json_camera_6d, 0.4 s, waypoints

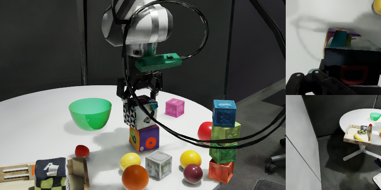R -7 37 1105, 0 94 35, -86 18 -48, 88. Camera 568, 0 -93 -36
{"arm": {"position": [-0.007, 0.037, 1.105], "rotation": [0.516, 0.300, -0.802, -0.857, 0.180, -0.484], "gripper": 0.088}}

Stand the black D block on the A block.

{"arm": {"position": [-0.010, 0.039, 1.111], "rotation": [0.509, 0.306, -0.805, -0.861, 0.177, -0.477], "gripper": 0.044}}
